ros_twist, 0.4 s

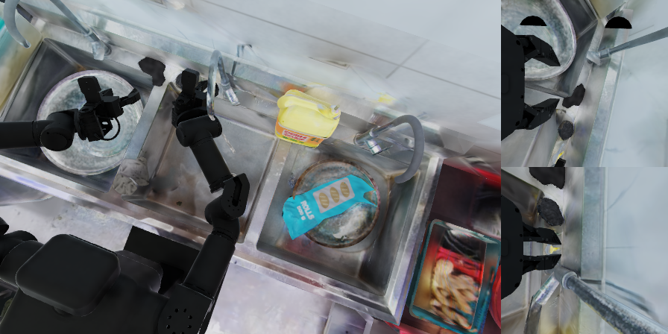R 692 12 62, 72 2 -69, 3 -100 0, 27. L 545 291 113, 63 24 -74, 36 -93 0, 85. Camera 318 -288 1087, 12 4 -99, 34 -94 0

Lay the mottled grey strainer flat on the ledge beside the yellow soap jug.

right_twist: {linear: {x: -0.224, y: 0.025, z: 0.007}, angular: {x: -0.04, y: 0.11, z: 0.01}}
right_gripper: {position: 0.042}
left_twist: {linear: {x: 0.000, y: 0.000, z: 0.000}, angular: {x: 0.00, y: 0.00, z: 0.00}}
left_gripper: {position: 0.085}
